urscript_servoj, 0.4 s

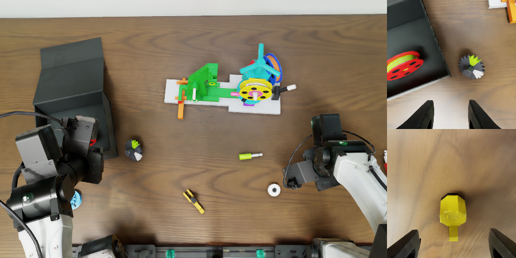R joints 2 82 39 -43 14 -106, 223 -286 56, 8 -25 -97, 96 29 0, 56. L joints 16 53 51 -56 15 23, 235 277 210, 56 -9 -82, -17 -99 0, 28. Camera 42 40 915, 33 2 -94, 0 -100 -2
servoj([0.0309, 1.4272, 0.6865, -0.7553, 0.2441, -1.8414]) # right
rq_move(99) # right
servoj([0.2858, 0.9167, 0.8863, -0.9848, 0.2699, 0.4072]) # left
rq_move(179) # left

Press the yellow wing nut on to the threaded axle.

servoj([0.0201, 1.4494, 0.6738, -0.7220, 0.2397, -1.8593]) # right
rq_move(102) # right
rq_move(178) # left
